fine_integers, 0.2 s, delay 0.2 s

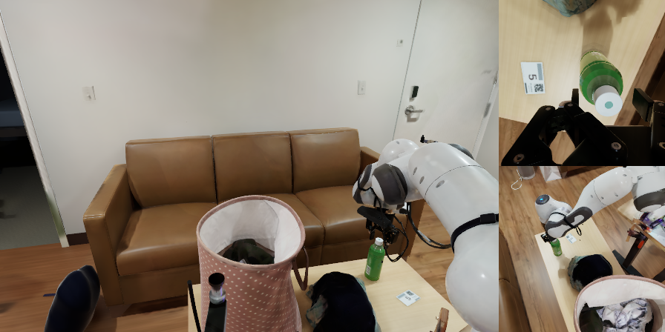R 469 553 193, 0 -1 -100, 0 100 -1, 68. Camera -488 -64 953, 43 82 -37, 89 -46 0
46907,55322,19277,-11,-31401,99,6828

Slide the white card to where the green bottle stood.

46825,55253,22386,-27,-31350,49,6757
